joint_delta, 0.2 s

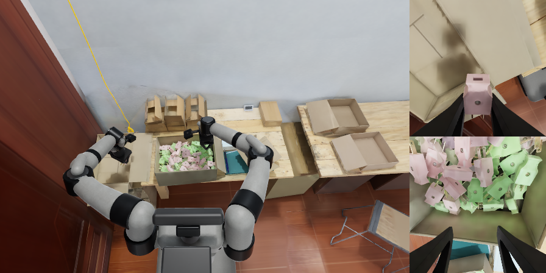R joints -72 20 -74 -78 1 42 -77, 486 -60 149, -14 -1 -99, 99 9 -14, 49. L joints -69 55 -78 -79 56 60 -28, 414 358 116, -2 -1 -100, -48 -88 2, 27. Camera -163 -34 1239, 54 -2 -84, -2 -100 1

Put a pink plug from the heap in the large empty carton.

R500500500500499500499501 L576511548589579490579477
